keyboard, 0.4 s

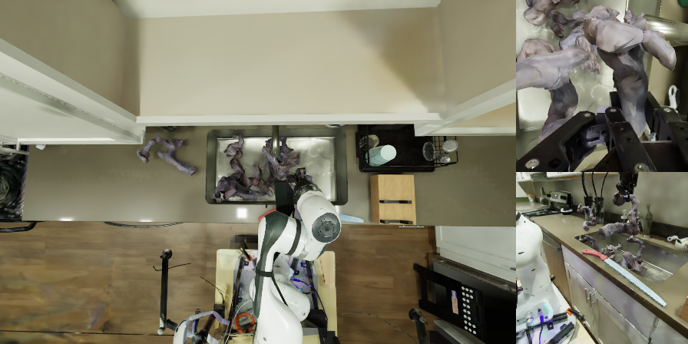R 101 850 56, -8 91 40, -8 -40 91, 26. Camera 1150, -6 99 10, 100 6 0

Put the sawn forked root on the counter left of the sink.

> a59 f5 s4 k1 q4 x26
